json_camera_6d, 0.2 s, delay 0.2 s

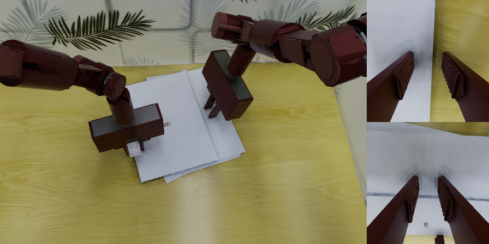R 78 -33 1000, -26 53 81, 36 83 -43, 22. L -129 68 935, 0 46 89, -95 27 -14, 32. Camera 893, 0 -46 -89
{"right": {"position": [0.078, -0.033, 1.000], "rotation": [0.894, -0.181, 0.410, 0.363, 0.829, -0.426], "gripper": 0.022}, "left": {"position": [-0.129, 0.068, 0.935], "rotation": [0.306, 0.846, -0.436, -0.952, 0.272, -0.142], "gripper": 0.032}}

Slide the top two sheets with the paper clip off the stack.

{"right": {"position": [0.078, -0.033, 1.000], "rotation": [0.894, -0.181, 0.410, 0.363, 0.829, -0.426], "gripper": 0.022}, "left": {"position": [-0.130, 0.070, 0.939], "rotation": [0.307, 0.847, -0.433, -0.952, 0.272, -0.141], "gripper": 0.032}}
